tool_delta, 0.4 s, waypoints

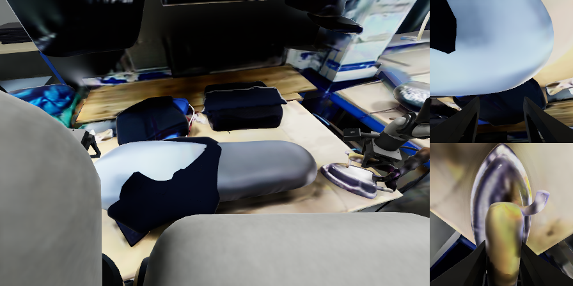R 510 455 331, 0 100 0, 47 -1 88, 30. L -358 357 292, 4 94 34, -100 1 8, 45. Base. Camera 571, 0 73 68, 100 1 0

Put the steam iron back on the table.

R501504499499501500470 L500500500500500500499 B500500500
